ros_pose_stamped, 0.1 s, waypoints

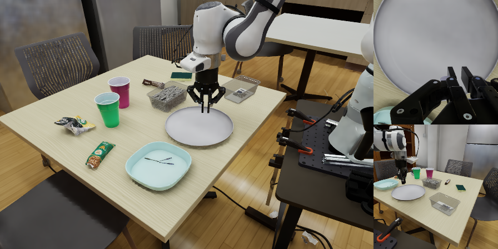R 482 56 103, 0 -2 -100, -95 -30 1, 16. Camera 215 790 583, 35 -74 -58, -91 -42 -1
pose: {position: {x: 0.4817, y: 0.0561, z: 0.1028}, orientation: {x: 0.807, y: -0.591, z: 0.007, w: 0.009}}
gripper: {position: 0.0160}

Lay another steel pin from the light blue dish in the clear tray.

pose: {position: {x: 0.4962, y: 0.1218, z: 0.0966}, orientation: {x: 0.909, y: -0.418, z: 0.001, w: 0.001}}
gripper: {position: 0.0156}
